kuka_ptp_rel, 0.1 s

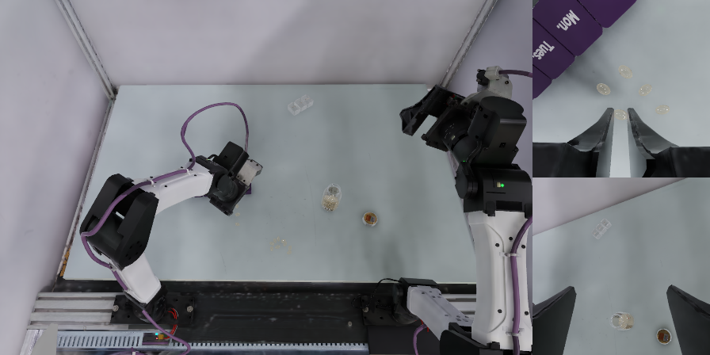R joints -3 57 78 -40 -6 21, 303 -293 382, 95 5 -32, -8 -92 -37, 85. L joints -33 98 58 -34 0 5, 269 136 30, 23 -15 -96, -61 -79 -3, 12. Camera -177 14 963, 51 2 -86, 1 -100 -1

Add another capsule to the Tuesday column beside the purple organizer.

L: PTP_REL {A1 0.01, A2 0.07, A3 -0.09, A4 0.14, A5 0.00, A6 0.00}
L: GRIP(0.0)
